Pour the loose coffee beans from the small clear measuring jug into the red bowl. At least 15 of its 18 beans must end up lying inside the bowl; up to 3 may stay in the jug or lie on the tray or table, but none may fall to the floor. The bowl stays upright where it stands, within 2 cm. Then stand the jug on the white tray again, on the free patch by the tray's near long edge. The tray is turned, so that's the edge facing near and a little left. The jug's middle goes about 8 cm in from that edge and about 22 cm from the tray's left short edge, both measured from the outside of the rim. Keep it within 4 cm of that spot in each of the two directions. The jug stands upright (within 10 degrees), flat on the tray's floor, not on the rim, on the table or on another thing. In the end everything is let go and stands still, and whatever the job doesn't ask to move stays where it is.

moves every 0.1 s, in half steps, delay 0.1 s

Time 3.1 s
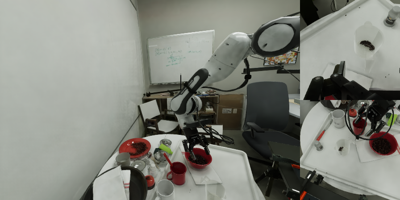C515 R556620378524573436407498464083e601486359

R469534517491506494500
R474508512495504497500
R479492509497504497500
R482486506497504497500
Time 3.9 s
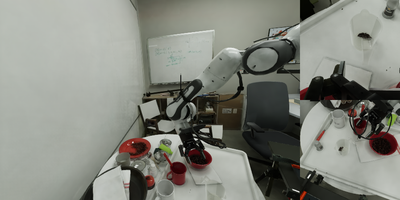C515 R552626381525570433406500465083e598499363

hold
hold
hold
hold
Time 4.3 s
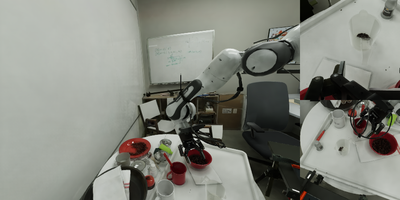C515 R552626381524569432406501467083e598500363

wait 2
R503512486
R508526475500496500500
R514544460500492500492
R520558449502488500492
R525566446504488501490
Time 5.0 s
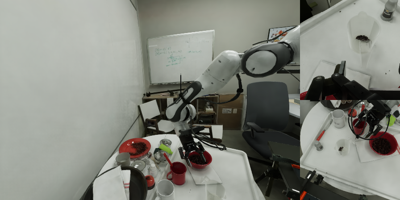C515 R552629377525568431406500466078e597501363

R530566445503490503495
R526552459505492503491
R524538471505494505500
R516520485505496505485
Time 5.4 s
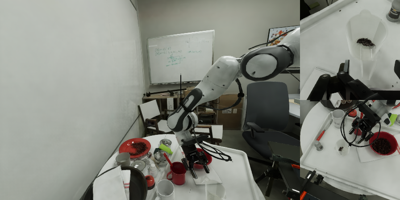C515 R554638369528567432407502463068e595504361

R512510495505496505489
R508504500503496505481
R508504500503496505489
R508502500503496505479
